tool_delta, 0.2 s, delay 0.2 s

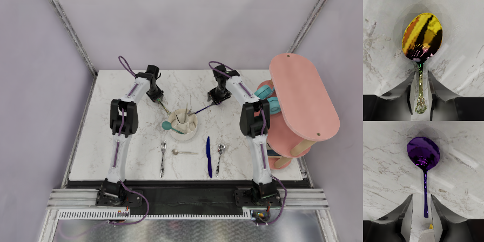R 162 915 646, -3 97 23, 46 22 -86, 27. L -137 939 677, 3 94 33, 78 -22 58, 16. Camera 956, -1 87 50, 100 1 0

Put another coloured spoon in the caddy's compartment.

R500503499498500500499 L498496506502499500495
